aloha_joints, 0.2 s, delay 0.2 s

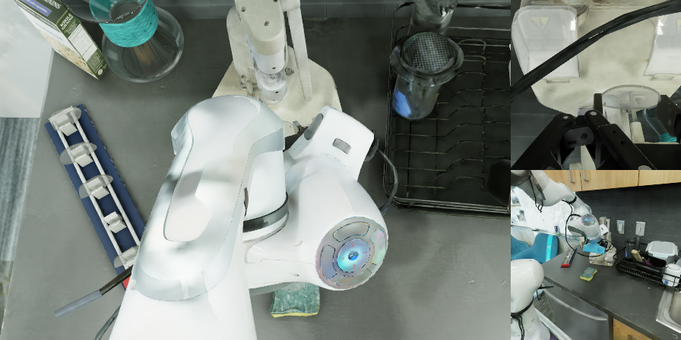R joints 53 13 -47 -130 98 163 -96, 623 47 123, 61 25 -75, -28 95 9, 57. Camera 323 -10 888, 31 11 -95, 3 -99 -10
[0.928, 0.232, -0.819, -2.275, 1.710, 2.840, -1.681, 0.64]

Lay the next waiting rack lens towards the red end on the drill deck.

[0.888, 0.389, -0.779, -2.161, 1.857, 2.841, -1.799, 0.19]
